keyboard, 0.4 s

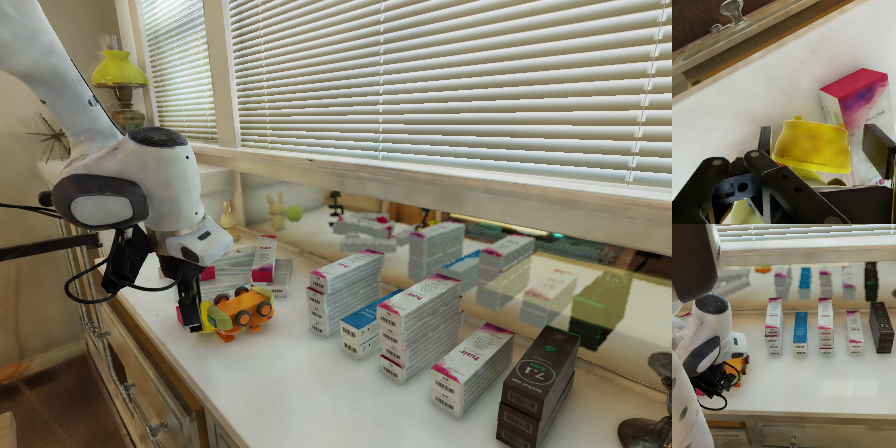R -267 349 615, -8 95 30, -31 -31 90, 68. Camera 388, -1 28 96, 100 2 0

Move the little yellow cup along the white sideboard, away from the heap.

> x59
